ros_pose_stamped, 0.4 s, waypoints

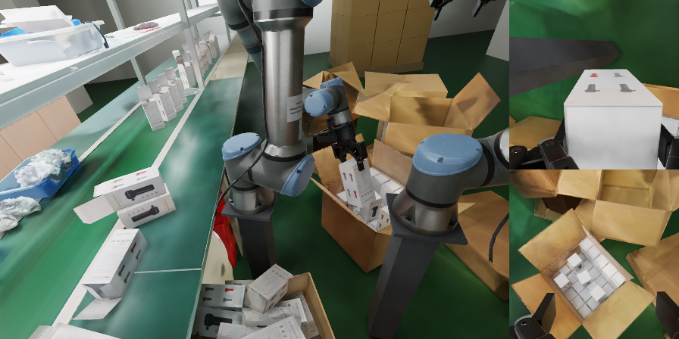R 376 -311 1176, 51 1 -86, 0 -100 -1, 88. L 211 -80 744, -30 -30 -90, 64 64 -43, 70. Camera -566 5 1314, 76 29 -59, 26 -96 -13
right_pose: {position: {x: 0.3765, y: -0.3112, z: 1.1759}, orientation: {x: -0.965, y: 0.003, z: -0.263, w: 0.003}}
right_gripper: {position: 0.0876}
left_pose: {position: {x: 0.2105, y: -0.0798, z: 0.7437}, orientation: {x: -0.374, y: -0.901, z: 0.202, w: 0.084}}
left_gripper: {position: 0.0702}

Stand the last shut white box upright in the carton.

left_pose: {position: {x: 0.3024, y: -0.1533, z: 0.6320}, orientation: {x: -0.366, y: -0.905, z: 0.201, w: 0.081}}
